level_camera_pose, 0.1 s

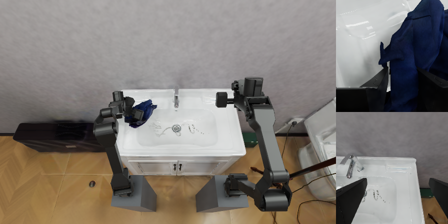R 275 641 468, -1 64 77, 100 0 1, 86. L -247 960 581, 20 87 46, 92 -1 -38, 32. Camera 1015, -2 86 52, 100 3 0
R569660367499564577600500501086 L438740395520587546592499462032

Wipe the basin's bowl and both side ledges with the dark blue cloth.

L441742395521586546592499461000
